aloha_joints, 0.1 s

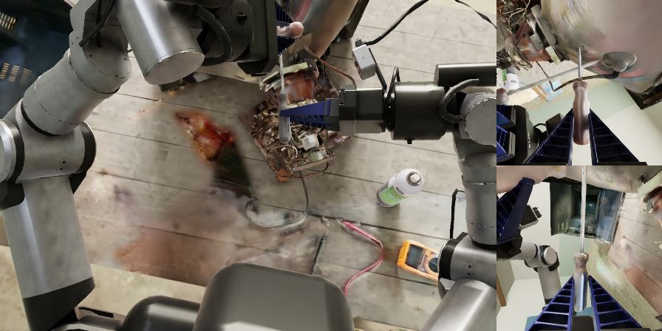R joints -62 -46 14 -84 -125 78 -58, 401 -6 377, -4 98 -21, 11 -21 -97, 21. L joints -101 52 -37 -81 87 84 -64, 511 12 438, 49 -47 -73, 87 24 43, 20. Camera 132 9 1023, 26 5 -96, 18 -98 0
[-1.770, 0.905, -0.642, -1.412, 1.518, 1.469, -1.117, 0.19, -1.079, -0.809, 0.238, -1.475, -2.189, 1.362, -1.012, 0.20]

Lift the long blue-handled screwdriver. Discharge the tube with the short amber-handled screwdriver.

[-1.770, 0.905, -0.642, -1.412, 1.518, 1.469, -1.117, 0.00, -1.094, -0.800, 0.245, -1.452, -2.183, 1.363, -1.024, 0.00]
